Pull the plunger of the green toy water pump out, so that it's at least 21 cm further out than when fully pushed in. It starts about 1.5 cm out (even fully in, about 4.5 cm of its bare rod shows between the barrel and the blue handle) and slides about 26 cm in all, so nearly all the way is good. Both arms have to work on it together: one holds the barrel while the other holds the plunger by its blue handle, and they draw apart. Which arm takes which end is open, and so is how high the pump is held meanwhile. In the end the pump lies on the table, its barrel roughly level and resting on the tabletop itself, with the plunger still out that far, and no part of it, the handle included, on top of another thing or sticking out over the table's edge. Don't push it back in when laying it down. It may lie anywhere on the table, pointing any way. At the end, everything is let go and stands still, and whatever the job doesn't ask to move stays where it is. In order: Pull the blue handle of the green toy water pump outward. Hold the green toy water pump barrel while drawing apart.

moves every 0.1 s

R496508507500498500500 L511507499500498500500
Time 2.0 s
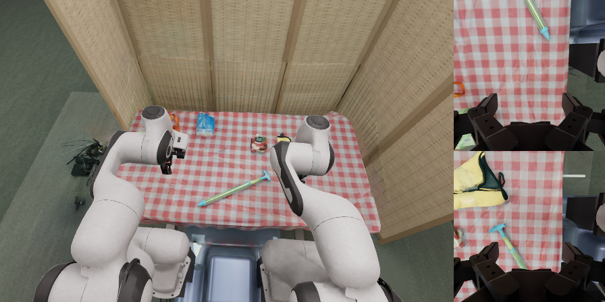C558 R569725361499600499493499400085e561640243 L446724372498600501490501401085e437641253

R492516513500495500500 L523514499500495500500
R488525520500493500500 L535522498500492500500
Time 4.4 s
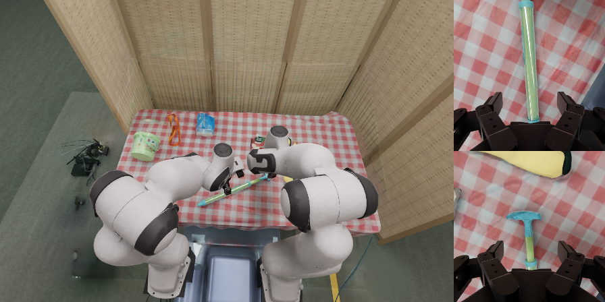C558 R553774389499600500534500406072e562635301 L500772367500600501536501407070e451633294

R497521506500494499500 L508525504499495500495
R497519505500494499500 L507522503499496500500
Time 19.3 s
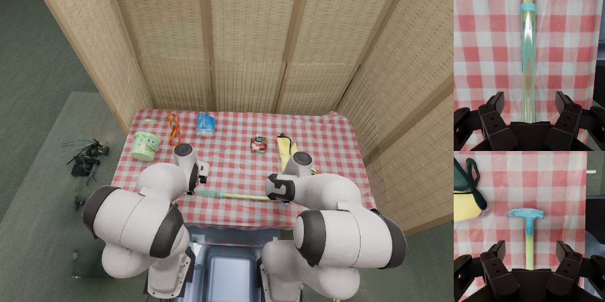C558 R572776359500600500490500400068e566632277 L463776369500600500491500400068e452633287

L499499501
hold
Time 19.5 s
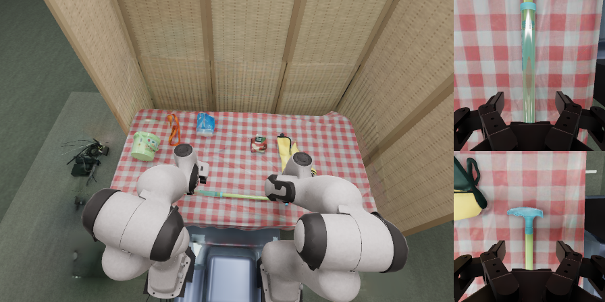C558 R572775359500600500491500400068e566632275 L463776369499600500491500400068e452633286

R501502501 L500501501
R501502502 L500502502
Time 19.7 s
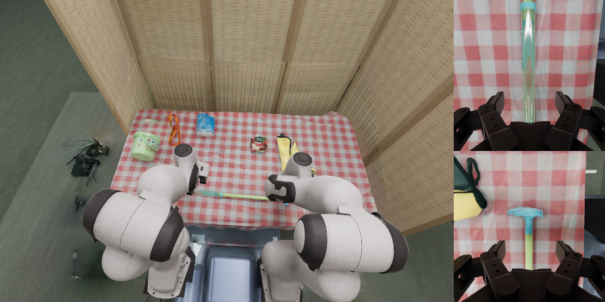C558 R572775359500600500491500400068e566632275 L463776369499600501491501400068e452633286

R501502502 L500502501
R501502502 L501502501
R501502502 L501502501
R501502502 L501502501
R501502502 L501502501
R501502502 L501502500
R501502502 L501502500
R501502502 L501502500
R501502502 L501502500
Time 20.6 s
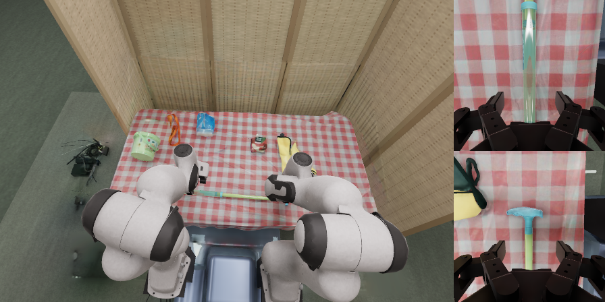C558 R572776358500600500490500400068e566632275 L463776370499600501491501400068e452633286

R501501502 L501502500
R501501502 L501502500
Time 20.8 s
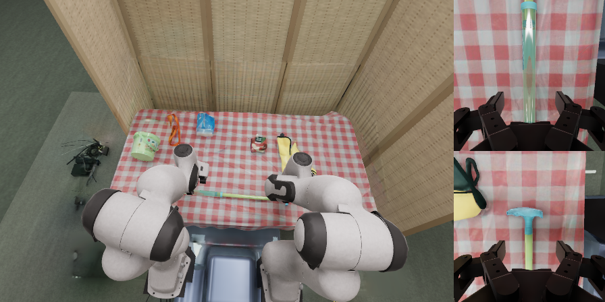C558 R572776359500600500490500400068e566632276 L463776369499600501491501400068e452633286

hold
hold
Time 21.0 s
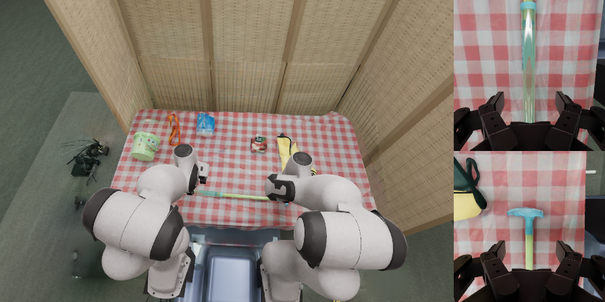C558 R572776359500600499490499400068e566632276 L463776369500600501491501400068e452633286

hold
hold
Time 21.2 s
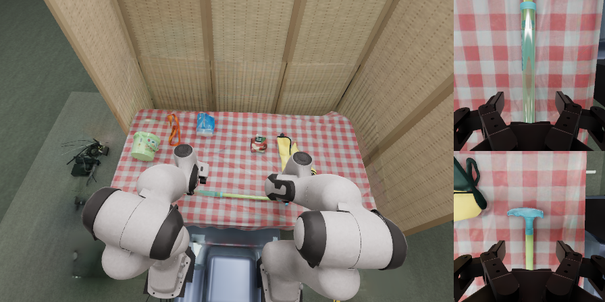C558 R572776359500600499490499400068e566632277 L463776369500600500491500400068e452633287

hold
L500499502
L500499502
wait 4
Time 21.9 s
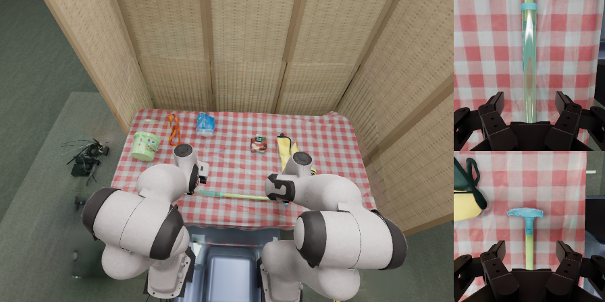C558 R572776359500600499490499400068e566632277 L463776370500600501491501400068e452633287

hold
hold
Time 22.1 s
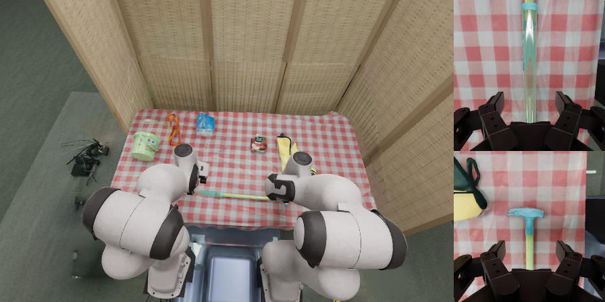C558 R572776359500600499490499400068e566632277 L463776370500600501491501400068e452633287

hold
hold
